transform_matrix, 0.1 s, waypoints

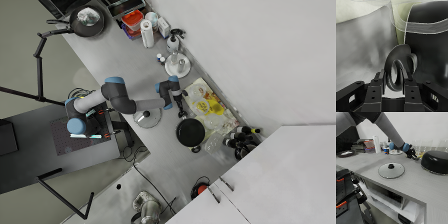R 683 -358 51, -31 -81 -49, -18 -46 87, 21. Camera 490 -398 1473, 7 7 -100, 79 -61 1
matrix: 0.933 -0.184 -0.310 0.683 -0.361 -0.458 -0.812 -0.358 0.007 0.870 -0.494 0.051; gripper: 0.021

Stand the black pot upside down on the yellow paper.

matrix: 0.935 -0.175 -0.307 0.683 -0.354 -0.468 -0.810 -0.355 -0.002 0.866 -0.499 0.035; gripper: 0.000
